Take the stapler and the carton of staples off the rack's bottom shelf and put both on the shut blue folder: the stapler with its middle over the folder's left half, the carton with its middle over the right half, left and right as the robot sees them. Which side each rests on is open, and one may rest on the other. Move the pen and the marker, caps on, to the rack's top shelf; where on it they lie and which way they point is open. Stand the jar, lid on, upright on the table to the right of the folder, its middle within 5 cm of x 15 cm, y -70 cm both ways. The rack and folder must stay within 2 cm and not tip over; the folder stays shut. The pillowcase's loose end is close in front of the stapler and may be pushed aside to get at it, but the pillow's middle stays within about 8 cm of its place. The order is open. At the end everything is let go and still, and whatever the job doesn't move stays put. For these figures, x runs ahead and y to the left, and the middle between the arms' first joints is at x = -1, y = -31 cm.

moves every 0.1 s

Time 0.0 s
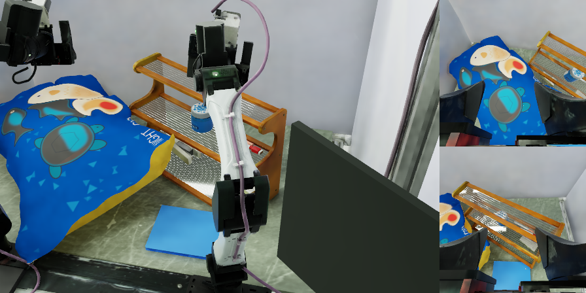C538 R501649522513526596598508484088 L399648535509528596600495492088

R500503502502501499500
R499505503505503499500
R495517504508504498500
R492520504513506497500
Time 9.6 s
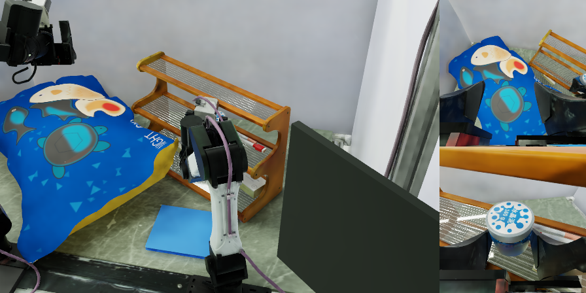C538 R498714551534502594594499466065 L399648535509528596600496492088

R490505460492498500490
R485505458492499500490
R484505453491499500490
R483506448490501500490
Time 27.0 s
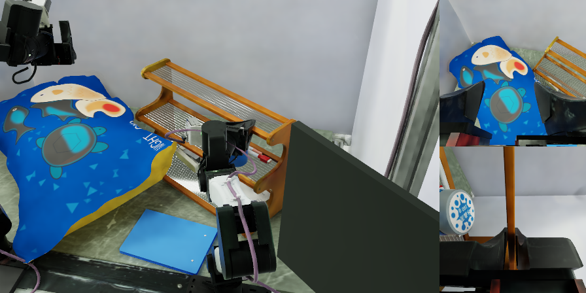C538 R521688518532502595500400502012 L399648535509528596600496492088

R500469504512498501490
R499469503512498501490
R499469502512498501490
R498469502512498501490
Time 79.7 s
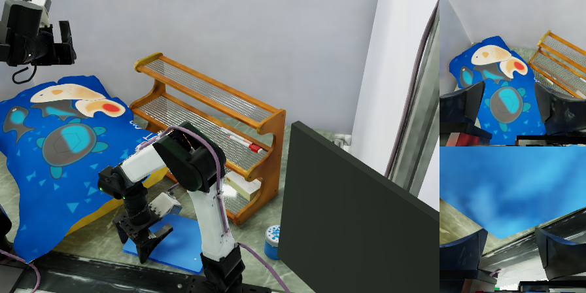C538 R445759473509600503565496424087 L399648535509528596600496492088

R507493510503497504500
R509493510503496504500
R510494509503495504500
R511494509503494504500
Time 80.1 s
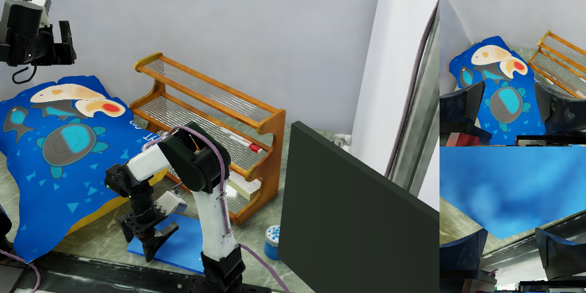C538 R449759474508600503566496425087 L399648535509528596600496492088

R511494509503494504500
R511494509503495503500
R511494509503495503500
R511495509503494503500
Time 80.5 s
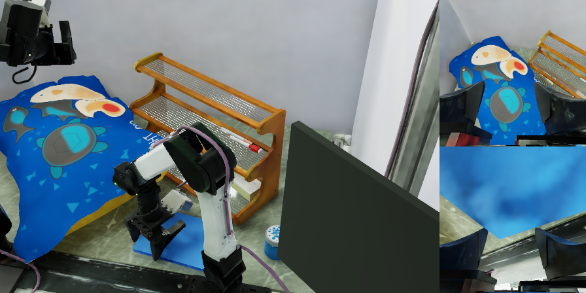C538 R453758475508600502569496428087 L399648535509528596600496492088

R512495509503494503500
R512495509504494503500
R510495509504495503500
R507495508504495503500
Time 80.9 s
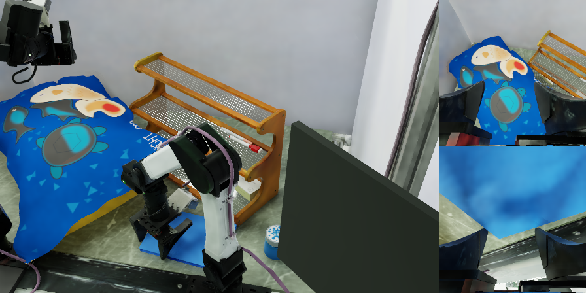C538 R457758475508600502572496431087 L399648535509528596600496492088

R506495509504496503500
R506495509504496503500
R506496509504497503500
R507496508504498502500
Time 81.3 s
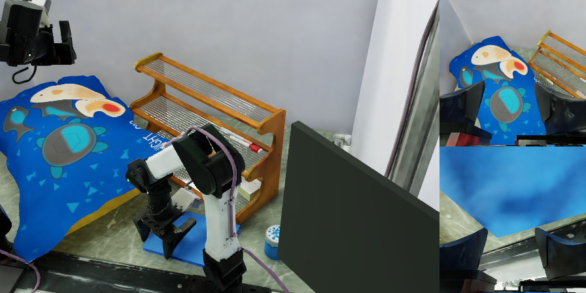C538 R459758475507600502573496432087 L399648535509528596600496492088

R506496507503500502500
R504496507503500501500
R503497507503500501500
R502497507503500501500
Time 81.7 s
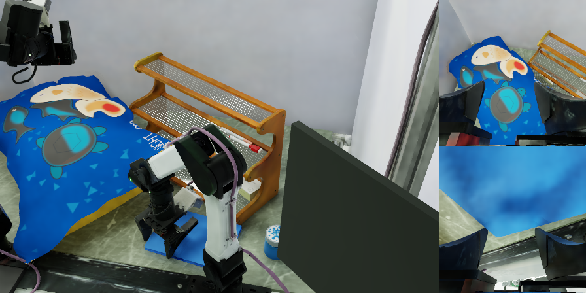C538 R460758475507600502573497432087 L399648535509528596600496492088

R501497507503500501500
R501497507503500501500
R501497507503500501500
R501497507503499501500
R501497506503499501500
R500498504503499501500
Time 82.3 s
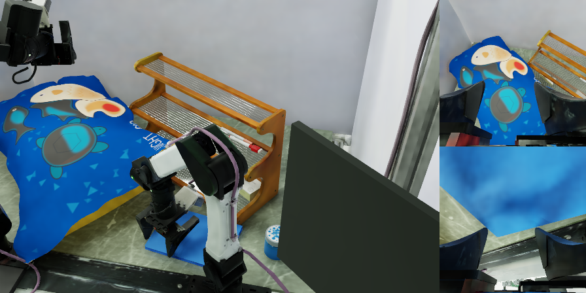C538 R461757476506600503573498432087 L399648535509528596600496492088

R499499503
hold
hold
hold
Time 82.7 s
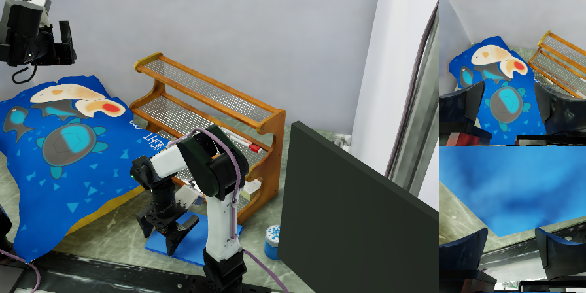C538 R461757477505600505574500432087 L399648535509528596600496492088

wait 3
R500498497499500499500
R501495495498501499500
R503489492497499498500
R505484490497498498500
R510482485497490500500
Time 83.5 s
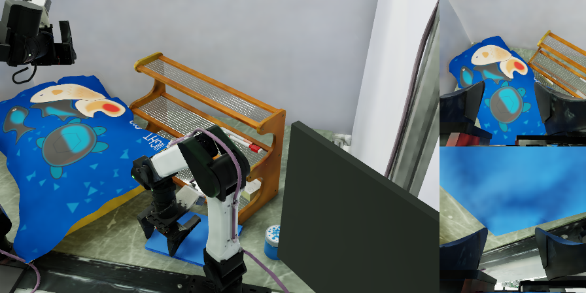C538 R462755475507600504574497433087 L399648535509528596600496492088

R513482483497483502500
R520487477496476503500
R528495468494472502500
R535500462492470501500
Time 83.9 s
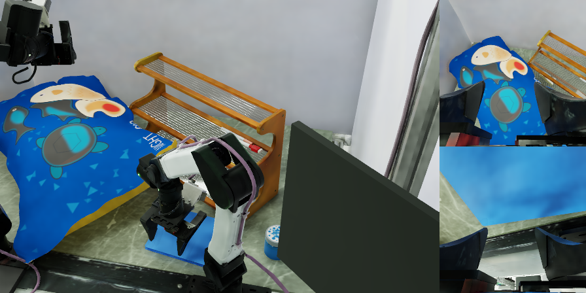C538 R468752470503600506586500449087 L399648535509528596600496492088

R537501462491469501500
R534500466492470502500
R531501467492471502500
R523505474493478502500
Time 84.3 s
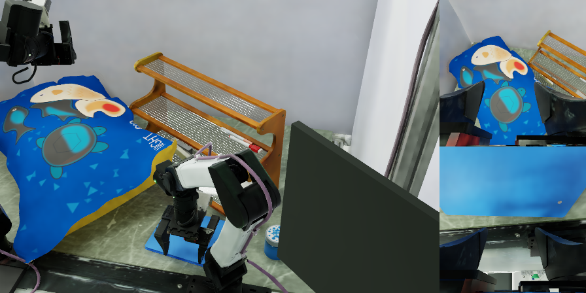C538 R478752462502600503596499473087 L399648535509528596600496492088

R516508480494484502500
R506512490496492503500
R498514498499497504500
R495513501500499504500
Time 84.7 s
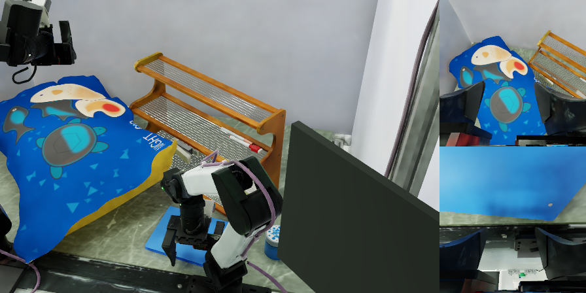C538 R482755458502600501598498482087 L399648535509528596600496492088

R493512502500500504500
R494508501499500503500
R496506499498500502500
R495503501497500502500
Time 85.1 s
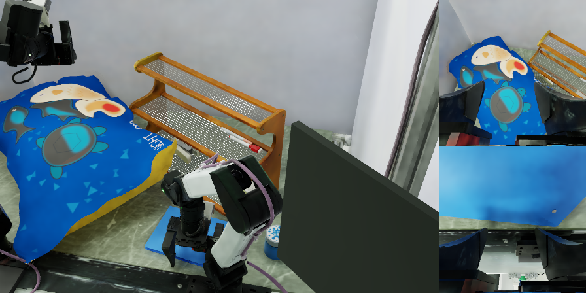C538 R481758459501600502598500482087 L399648535509528596600496492088

R495503503497499502500
R495502506497499502500
R493501510498499503500
R491499514499500503500
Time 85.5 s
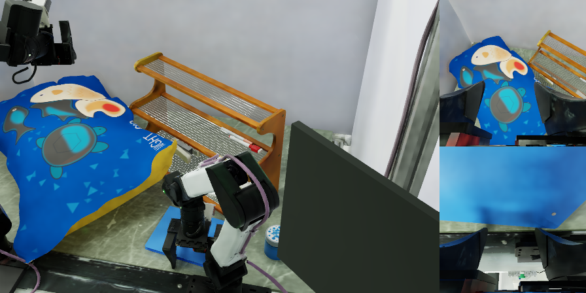C538 R482759458502600499598498482087 L399648535509528596600496492088

R490497518500500504500
R489496523502499504500
R488496525504499504500
R488496526505498504500
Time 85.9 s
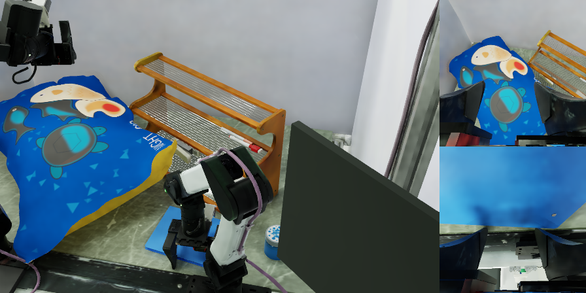C538 R482759458503600493598496481087 L399648535509528596600496492088

R487496529507498504500
R487496532508498504500
R487496531508498504500
R489496530508499503500
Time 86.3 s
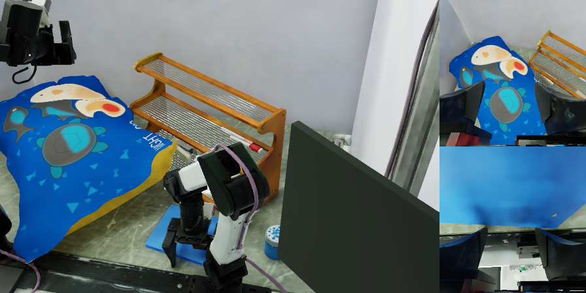C538 R482759460503600492598496481087 L399648535509528596600496492088

R490496529508500502500
R491497528508500503500
R491497527508500503500
R491497525508500503500
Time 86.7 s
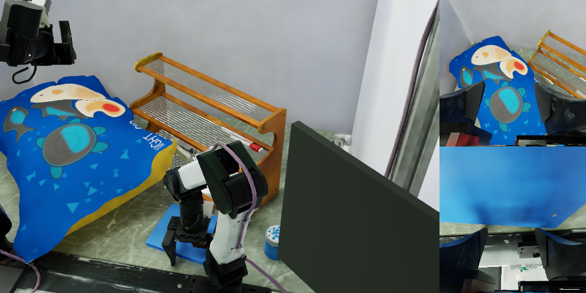C538 R481759461503600492598496480087 L399648535509528596600496492088

R491497525508499502500
R491497525508499502500
R492498523508499502500
R495500518507499502500
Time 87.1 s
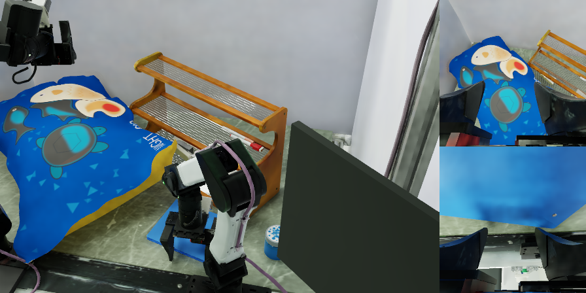C538 R480758464502600495598497480087 L399648535509528596600496492088

R497501511505500501500
R498502509504500501500
R498502509504499501500
R498501507504500501500
R498500505503500501500
R499496501503501500500
R499492497502501500500
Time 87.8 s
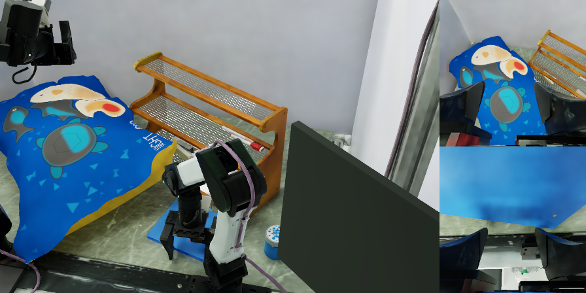C538 R480758465501600496598498480087 L399648535509528596600496492088

R501484497502501499500
R502477495
R506473499503501497500
R511472499504500494500
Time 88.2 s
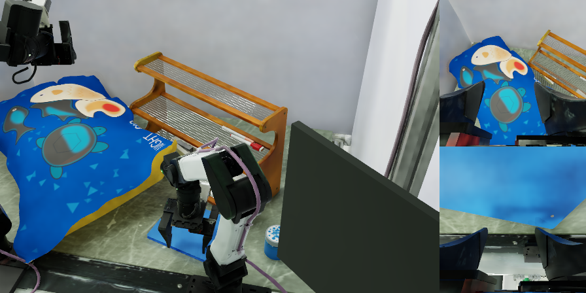C538 R479752471500600508598502480087 L399648535509528596600496492088

R516474503509500493500
R517476509514500492500
R517478513517500492500
R515479517519499493500
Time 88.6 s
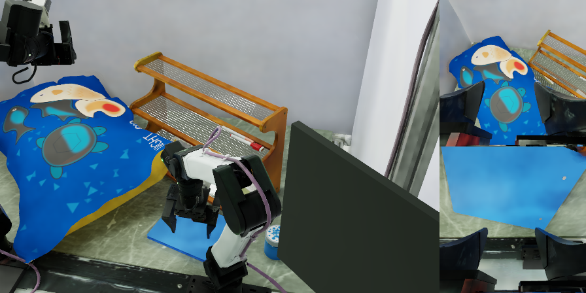C538 R482744478505596526598500480087 L399648535509528596600496492088

R513478521521498493500
R510478524523497494500
R510479522522497494500
R509482520520497494500
